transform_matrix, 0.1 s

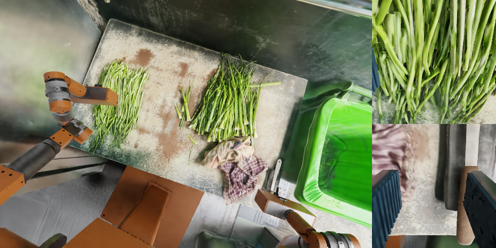R 399 -395 91, 14 1 -99, 13 -99 1, 38. L 421 357 106, 0 0 -100, 38 -92 0, 70. Camera 427 -11 840, 9 5 -99, 46 -89 0
right matrix: 0.981 0.132 0.140 0.399 0.133 -0.991 0.006 -0.395 0.139 0.013 -0.990 0.091; gripper: 0.038
left matrix: 0.925 0.381 0.001 0.421 0.381 -0.925 0.003 0.357 0.002 -0.002 -1.000 0.106; gripper: 0.070

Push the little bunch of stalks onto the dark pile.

right matrix: 0.969 0.149 0.200 0.418 0.146 -0.989 0.026 -0.342 0.201 0.004 -0.979 0.123; gripper: 0.078
left matrix: 0.923 0.384 0.001 0.420 0.384 -0.923 0.008 0.353 0.004 -0.007 -1.000 0.105
